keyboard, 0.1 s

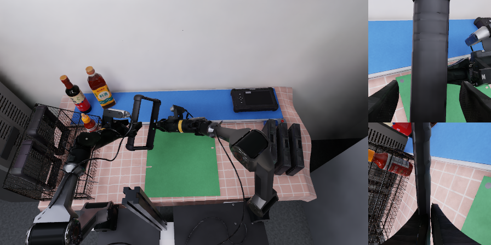R -142 820 479, -86 44 25, 51 78 37, 5. L -217 722 430, 46 58 67, 89 -28 -36, 61. Camera 965, -2 86 51, 100 2 0

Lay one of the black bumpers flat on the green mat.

R> a1 s1 x5 L> r2 z5
